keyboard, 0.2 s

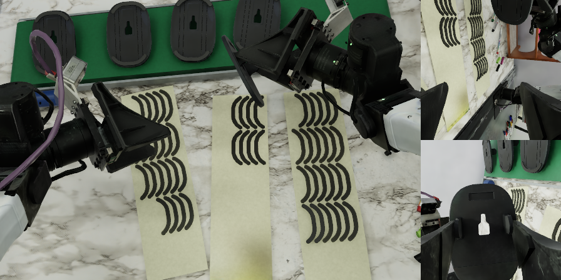R 8 691 425, -81 15 57, 31 93 19, 66. L -153 686 290, 81 36 47, 43 -90 -5, 86. Camera 852, -9 92 38, 100 9 0

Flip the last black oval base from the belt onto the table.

R> a16 r2 s10 k4 e1 j6 x15 L> d20 r1 s6 k2 q1 l6
